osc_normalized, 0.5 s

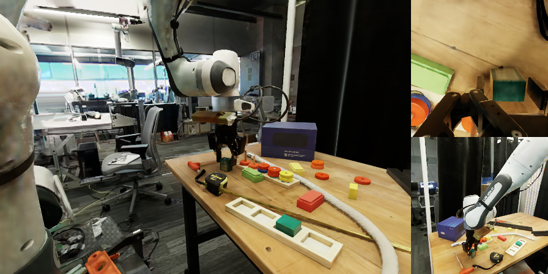R 537 142 32, -1 0 -100, -14 99 0, 53. Camera 61 -307 261, 64 74 -21, 75 -66 -3

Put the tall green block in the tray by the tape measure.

[-0.002, -0.003, 0.021, -0.003, 0.008, 0.005, 1.00]
